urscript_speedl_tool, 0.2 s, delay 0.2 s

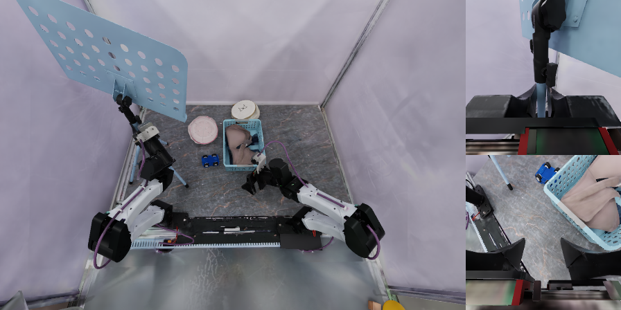R 93 870 364, -75 53 39, 58 26 77, 84. L -344 591 467, -60 -44 67, 74 -1 67, 19. Camera 971, 2 87 50, 100 -2 0

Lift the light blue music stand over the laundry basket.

speedl(in_tool([0.174, -0.030, -0.010, 0.10, 0.35, -0.06]), a=5) # right
rq_move(0) # right
speedl(in_tool([0.007, 0.000, 0.019, 0.05, -0.18, 0.12]), a=5) # left
rq_move(255) # left
